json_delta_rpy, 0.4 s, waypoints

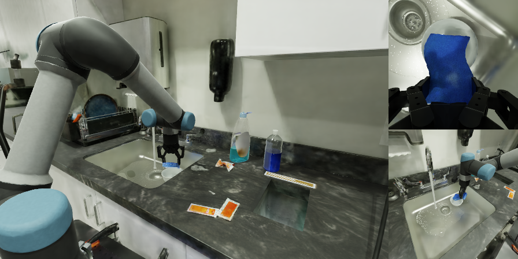R 582 147 -21, -6 -3 -100, 50 -87 0, 59. Camera -90 -431 413, 80 53 -28, 55 -84 -1

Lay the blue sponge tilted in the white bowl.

{"arm": {"position": {"x": -0.3, "y": 3.1, "z": -11.3}, "rotation": {"roll": 0.1, "pitch": 0.3, "yaw": 0.0}, "grip": 0.23}}
